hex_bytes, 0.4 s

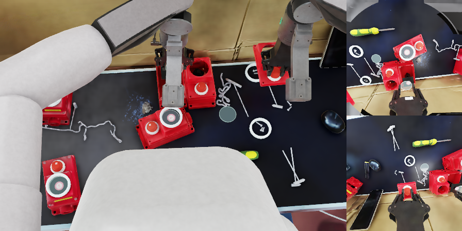R 234 867 474, 0 100 -1, -100 0 4, 21. L 3 902 509, 1 99 13, -100 0 2, 41. Camera 991, 0 92 39, 100 0 0

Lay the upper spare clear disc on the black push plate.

800800800800800800E637B48668637ED81F7E3844
